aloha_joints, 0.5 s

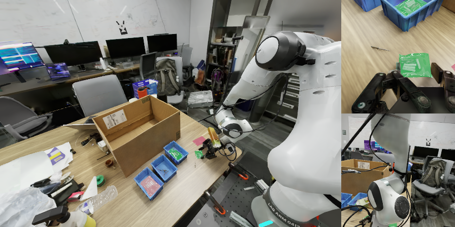R joints -44 35 17 -142 94 146 5, 405 -55 15, 44 57 -70, 79 -61 0, 56. Camera 99 395 738, 65 -47 -59, -62 -79 -5
[-0.766, 0.606, 0.295, -2.477, 1.635, 2.544, 0.080, 0.69]

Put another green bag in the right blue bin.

[-0.828, 0.416, 0.286, -2.526, 1.292, 2.305, -0.256, 0.20]
